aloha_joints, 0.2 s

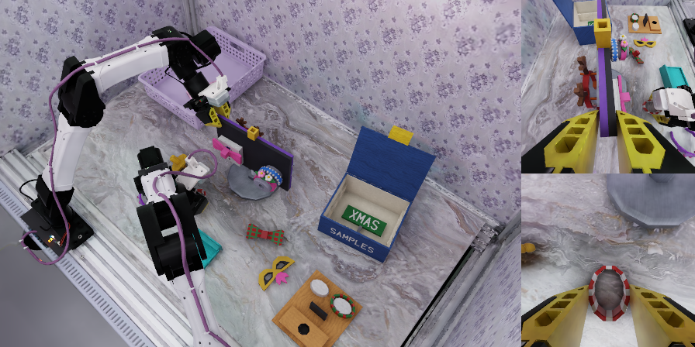R joints 64 127 91 -40 28 58, 276 80 16, 51 -1 -86, 2 -100 3, 46. L joints -11 125 120 -75 44 75, 430 115 176, 1 -71 -71, -100 -3 2, 18. Camera -68 -481 1057, 42 38 -82, 67 -74 -1
[-0.188, 2.187, 2.097, -1.310, 0.774, 1.301, 0.20, 1.115, 2.214, 1.595, -0.701, 0.482, 1.014, 0.50]

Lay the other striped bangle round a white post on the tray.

[-0.188, 2.187, 2.097, -1.310, 0.774, 1.301, 0.19, 1.115, 2.165, 1.653, -0.781, 0.481, 1.014, 0.02]
